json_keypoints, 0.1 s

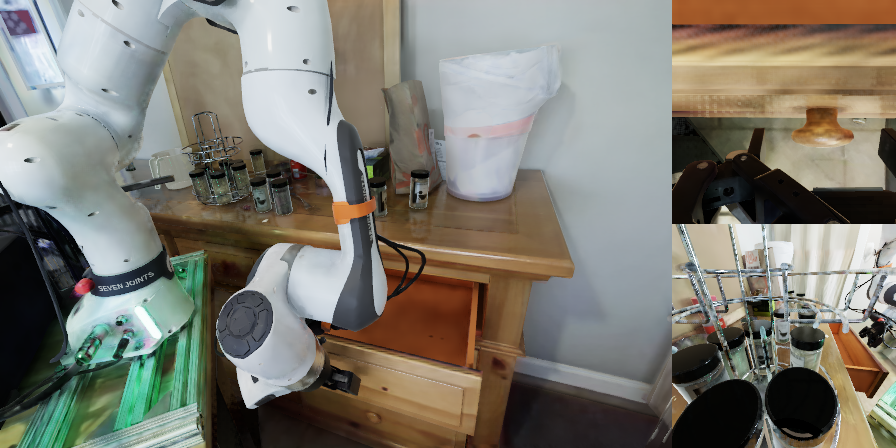R 281 -167 -191, 30 36 -89, 74 -67 -2, 82. Camera 208 -588 357, 25 85 -45, 94 -33 -10
{"arm": {"points": [245.1, -209.8, -84.5, 243.1, -133.0, -189.8, 319.0, -201.4, -191.6]}}

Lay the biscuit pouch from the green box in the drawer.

{"arm": {"points": [234.5, -218.5, -8.5, 233.1, -142.7, -114.6, 309.4, -210.5, -114.9]}}
